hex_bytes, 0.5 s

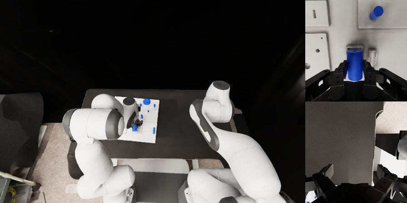R 293 894 474, -1 100 -3, -1 -3 -100, 85. L -132 1147 578, 1 100 0, 99 -1 -10, 30. Camera 1202, 0 82 57, 100 0 0

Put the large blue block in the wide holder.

80080080080080080000481F7FE858800800800FF1
